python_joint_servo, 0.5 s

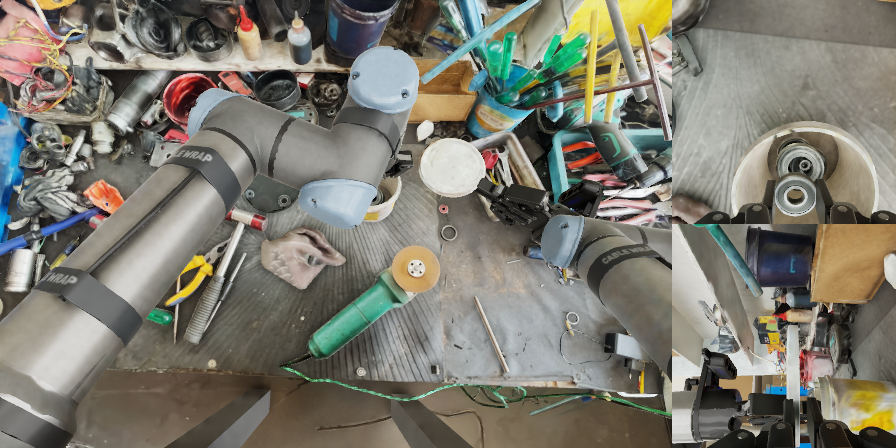R joints -98 -117 -115 -129 203 -90, 551 -267 145, 51 86 0, -1 0 -100, 13. L joints -111 -119 -86 -64 89 -27, 572 -69 115, 2 -2 -100, 9 -100 2, 31. Camera 305 -19 793, 26 1 -97, 3 -100 0
right.servo_j([-1.710, -2.035, -2.001, -2.247, 3.541, -1.571])
right.gripper.move(0.013)
left.servo_j([-1.944, -2.073, -1.495, -1.117, 1.557, -0.478])
left.gripper.move(0.031)

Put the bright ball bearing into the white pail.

right.gripper.move(0.000)
left.servo_j([-1.958, -2.120, -1.527, -1.038, 1.558, -0.493])
left.gripper.move(0.005)
